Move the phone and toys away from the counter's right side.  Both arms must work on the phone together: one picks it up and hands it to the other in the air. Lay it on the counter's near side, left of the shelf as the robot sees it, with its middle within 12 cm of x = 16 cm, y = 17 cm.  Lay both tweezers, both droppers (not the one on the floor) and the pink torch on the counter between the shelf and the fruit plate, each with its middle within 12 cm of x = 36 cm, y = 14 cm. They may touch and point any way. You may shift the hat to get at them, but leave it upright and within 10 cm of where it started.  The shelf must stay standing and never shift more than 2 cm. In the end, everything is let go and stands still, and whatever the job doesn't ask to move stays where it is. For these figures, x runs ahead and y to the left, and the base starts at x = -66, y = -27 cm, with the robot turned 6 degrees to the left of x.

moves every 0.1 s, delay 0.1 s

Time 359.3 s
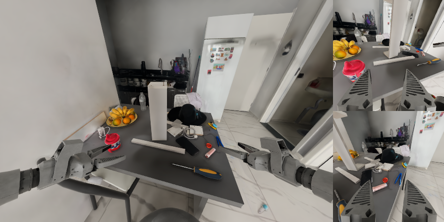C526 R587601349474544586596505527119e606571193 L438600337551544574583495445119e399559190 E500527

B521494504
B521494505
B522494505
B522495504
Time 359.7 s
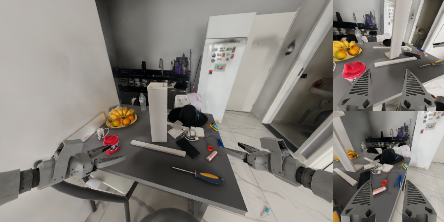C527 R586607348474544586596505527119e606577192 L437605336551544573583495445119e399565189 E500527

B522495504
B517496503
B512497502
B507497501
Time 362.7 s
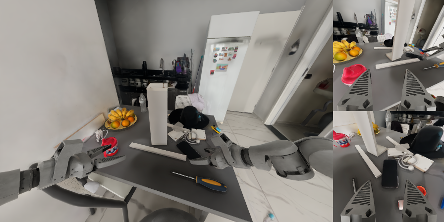C527 R546622343458571557581501559119e628572233 L439602335552544573583495445119e400562188 E500527

R492521512503499502500e498503497
R496508507e499501499
R499499504
R500498502
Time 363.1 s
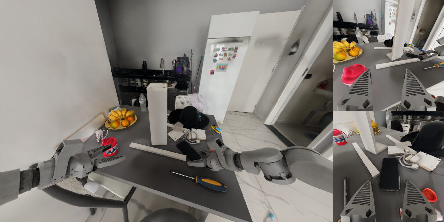C527 R544629347457569558580501559119e628573232 L439602335552544573583495445119e400562188 E500527

R500498502
R499498502
R499498502
R500499501
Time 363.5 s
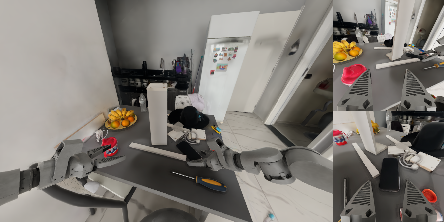C527 R544629347457569558580500560119e628573232 L439602335552544573583495445119e400562188 E500527

hold
hold
R500499500500500500460
R500500500500500500460
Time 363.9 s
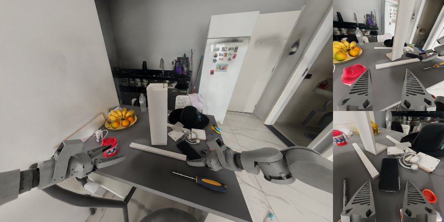C527 R544629347457569558580500559099e627573232 L439602335552544573583495445119e400562188 E500527

R500500500500500500460
R500500499500500500460
R500500499500500500460
R500501499500500500460
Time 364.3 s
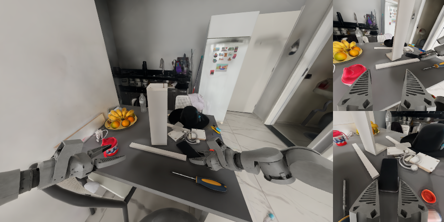C527 R544629347457568559581500559073e627573232 L439602335552544573583495445119e400562188 E500527

R500501500500500500460
R500495500
R500488500
R500484500
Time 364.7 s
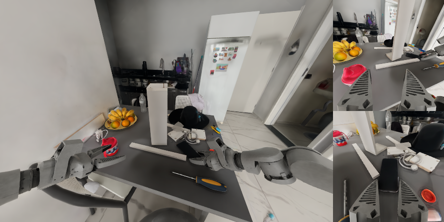C527 R544628347457569558581501559073e628573232 L439602335552544573583495445119e400562188 E500527

R499482502
R499483502
R500482503
R501484502
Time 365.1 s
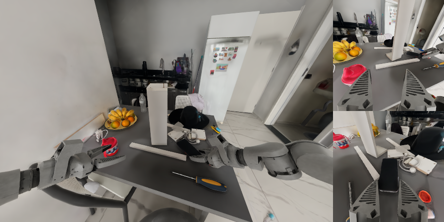C527 R544622347456569558581501559073e628572234 L439602335552544573583495445119e400562188 E500527

R500490502
R500495502e499503505
R500497502e498504505
R499498501
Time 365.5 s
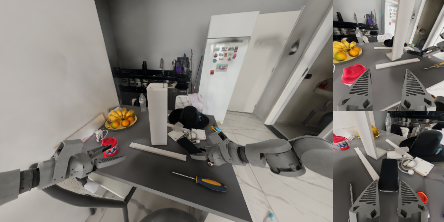C527 R545619347457569559581500559073e628572235 L439602335552544573583495445119e400562188 E500527

R498498500
R498499500
hold
hold
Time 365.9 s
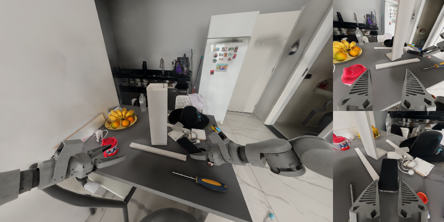C527 R544619347457568559581500559073e628572235 L439602335552544573583495445119e400562188 E500527

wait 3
R500498500e501498502
R500494501501499500490e502495499
R500487503503497500490e504492495
R499482502505495501490e504489490
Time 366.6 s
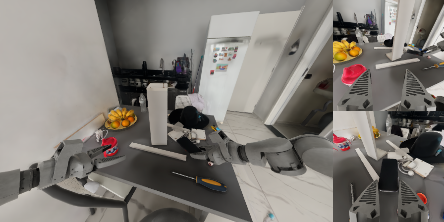C527 R544616348456567559579499561073e629571235 L439602335552544573583495445119e400562188 E500527

R498479500507492500490e505486486
R495479495507490499490e506482485
R491478489506487498490e507479486
R489478483506484497490e507477486
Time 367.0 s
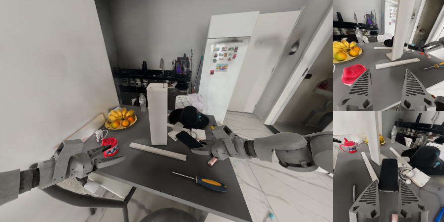C527 R544607348450562560572492569073e631565231 L439602335552544573583495445119e400562188 E500527

R488481477506481495490e506475487
R487488469505479492490e506474489
R487494463503478490490e506473492
R489499459501477489490e505473495
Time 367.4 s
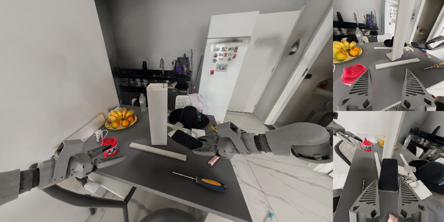C527 R539597338440563550546476586073e633555226 L439602335552544573583495445119e400562188 E500527

R493504457500478488490e505475497
R497508458499479488490e504478498
R501509461498481488490e503480500
R503509467498485490490e502484502
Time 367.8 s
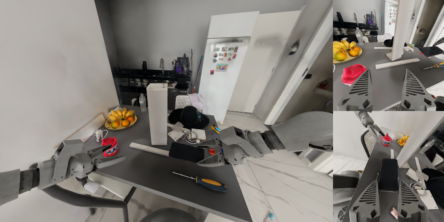C527 R539598323440573532514470594073e635546225 L439602335552544573583495445119e400562188 E500527

R504508475498489492490e502488501
R502505484498493495490e501493501
R500503492499496498490e500497501
R500501498
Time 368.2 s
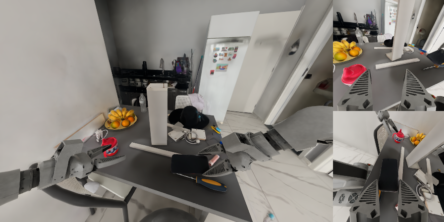C527 R540600316443578524502472596073e636542226 L439602335552544573583495445119e400562188 E500527

hold
hold
hold
L508497503501503500500e497502504
L529491508504508499500e492508515
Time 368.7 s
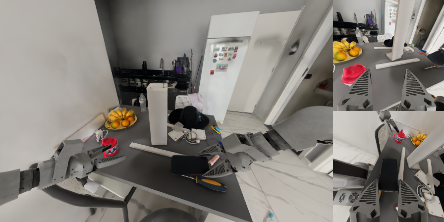C527 R540600316443578524501472596073e636542226 L441602335553544573582494444119e399563191 E500527

L556482513508516499500e486515530
L578474514512523500500e480519545
L592470508514529501500e477518558
L595472496515532504500e476513566
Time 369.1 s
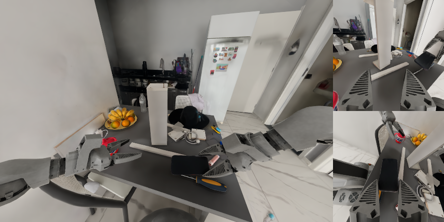C527 R540600316443578524501472596073e636542226 L466597338571536561566499425119e394567202 E500527

L589478484516533507500e478505569
L578488474515532509500e481496568
L561500469513530511500e484488564
L543509469511526512500e487483556
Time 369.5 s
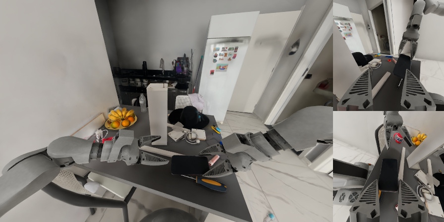C527 R540600316443578524501472596073e635542226 L505592326590535525519520404119e386569229 E500527

L525514475510521512500e491480545
L512514482508516510500e494482533
L504509491505509507500e496488520
L500503499503503504500e498494509
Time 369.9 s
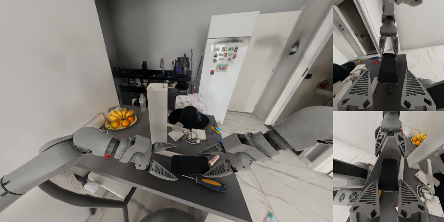C527 R540600316443578524501472596073e635542226 L512598317589544508494529404119e383564243 E500527

hold
hold
L499502501
L499502501
hold
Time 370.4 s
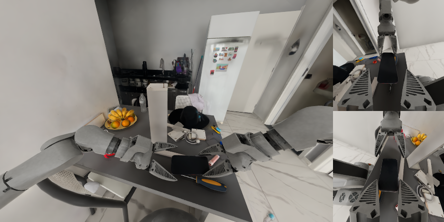C527 R540600316443578524501472596073e635542226 L513598317588546507492531405119e382562245 E500527

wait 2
L505504502e501502505
L515512504e503505514
L522517508e504506520
L518513509e503504517
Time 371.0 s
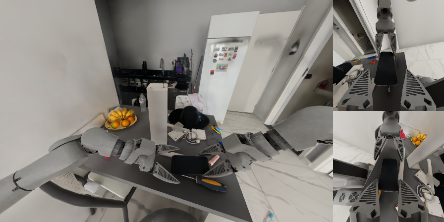C527 R540600316443578524501472596073e635542226 L517602316588547506491529405119e383563248 E500527

L507503508e501501508
L501499506
L499499504
L499499503
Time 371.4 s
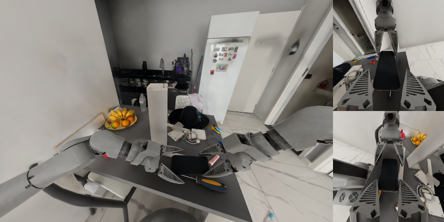C527 R540600316443578524501472596073e635542226 L520605317588547507491530405119e384564252 E500527

L500500503
L500500503
L500500502
hold
L500500500500499499460
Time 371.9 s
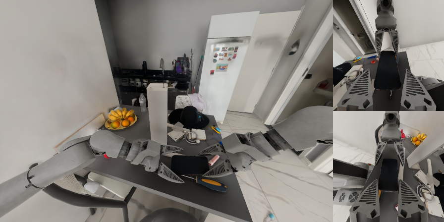C527 R540600316443578524501472596073e635542226 L520604318588547507492531405119e384564252 E500527

L500500500499500499460
L500500499499500500460
L500499499500500500460
L500499499500500500460
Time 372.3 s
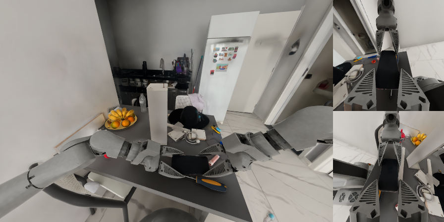C527 R540600316443578524501471596073e635542226 L520605318588546508492530405085e384565252 E500527

L500499499500500500460
hold
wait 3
R500500499500500500519
R500499499500500500519
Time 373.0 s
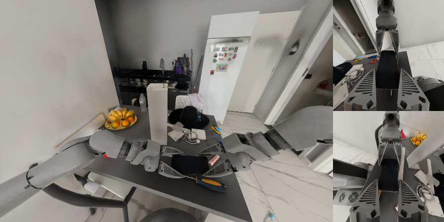C527 R540600316443578524501471596073e635542226 L520605318588547508492530405085e384564252 E500527

R503494498500500500518
R506489498
R507487498
R507486498
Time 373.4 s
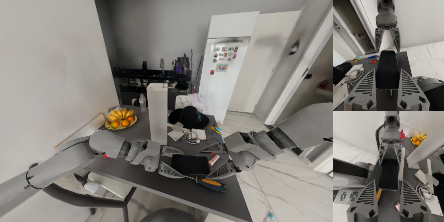C527 R542598315443579524501472596090e635542225 L520604318588547508492531405085e384564252 E500527

R507485498
R507485499
R507486500
R504491501
